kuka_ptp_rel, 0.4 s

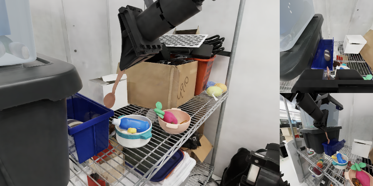R joints 2 108 105 -27 -7 1, 535 40 277, 85 15 -50, 13 -99 -7, 3. Camera 241 291 358, 65 -67 -36, -72 -70 0

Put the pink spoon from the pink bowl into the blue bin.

PTP_REL {A1 2.32, A2 15.18, A3 21.10, A4 -7.87, A5 1.91, A6 1.48}
GRIP(0.0)
